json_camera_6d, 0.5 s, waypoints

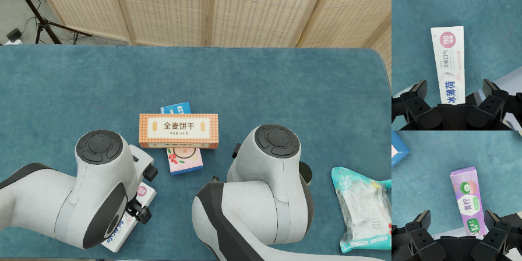R 91 183 711, -10 52 85, 93 34 -10, 81. L -175 194 717, -8 52 85, 83 50 -23, 85. Camera 852, 1 -36 -93
{"right": {"position": [0.091, 0.183, 0.711], "rotation": [0.341, -0.785, 0.517, 0.935, 0.341, -0.098], "gripper": 0.081}, "left": {"position": [-0.175, 0.194, 0.717], "rotation": [0.546, -0.689, 0.477, 0.834, 0.504, -0.227], "gripper": 0.085}}

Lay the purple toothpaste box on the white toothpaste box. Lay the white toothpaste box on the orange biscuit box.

{"right": {"position": [0.106, 0.230, 0.708], "rotation": [0.125, -0.828, 0.546, 0.991, 0.126, -0.035], "gripper": 0.081}, "left": {"position": [-0.191, 0.207, 0.724], "rotation": [0.506, -0.703, 0.500, 0.854, 0.489, -0.177], "gripper": 0.085}}
